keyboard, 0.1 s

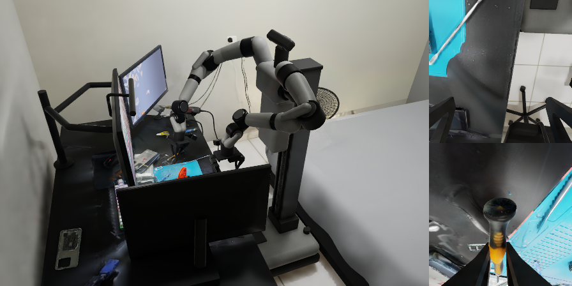R -193 1034 1405, -19 97 -18, 68 -1 -74, 15. L 52 935 1163, -1 100 -1, 93 1 37, 89. Camera 1070, 0 56 83, 100 0 0

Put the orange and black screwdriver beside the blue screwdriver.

R> x15
